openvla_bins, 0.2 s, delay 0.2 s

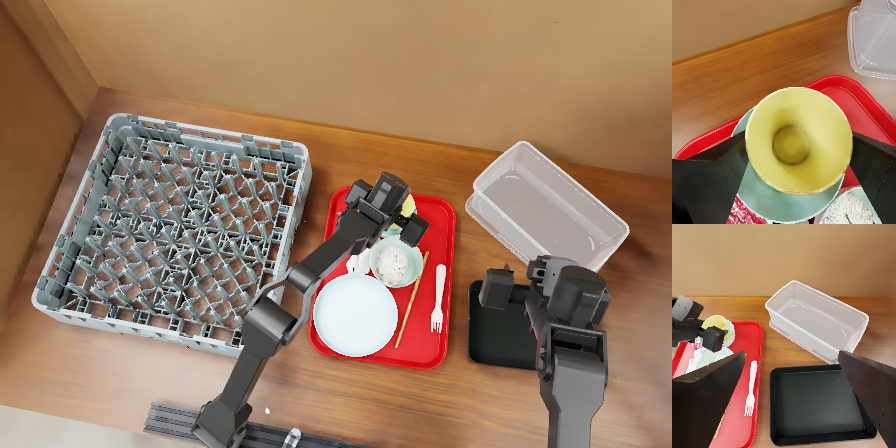R 334 85 881, 13 -44 89, 98 16 -7, 86. L 136 -38 1188, 40 -21 89, 80 55 -23, 70. Camera 1158, 0 -39 -92

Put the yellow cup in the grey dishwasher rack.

128 128 128 128 128 128 255 123 114 106 127 126 125 166
